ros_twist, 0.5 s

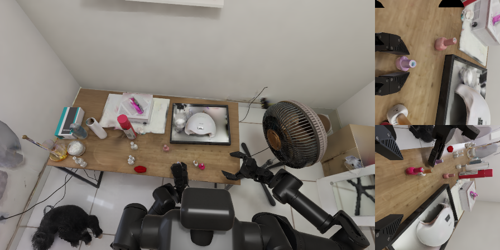R 356 -156 115, 38 74 -55, 89 -45 0, 108. L 350 108 21, 69 17 -71, 23 -97 0, 39. Camera 32 58 1183, 46 1 -89, 5 -100 2

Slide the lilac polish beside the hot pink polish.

right_twist: {linear: {x: 0.000, y: 0.000, z: 0.000}, angular: {x: 0.00, y: 0.00, z: 0.00}}
right_gripper: {position: 0.108}
left_twist: {linear: {x: -0.019, y: -0.072, z: 0.029}, angular: {x: 0.00, y: -0.01, z: -0.27}}
left_gripper: {position: 0.023}
